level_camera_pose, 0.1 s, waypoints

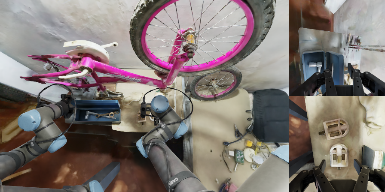R 57 853 122, 0 100 -1, 7 1 100, 81. L -454 782 188, 0 89 46, 0 -46 89, 46. Camera 923, -2 96 28, 100 2 0
R514713280500600499507501600081 L387696297500589546500454589046

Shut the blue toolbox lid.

R514713280500600499509501600081 L387696298500589547499453589046
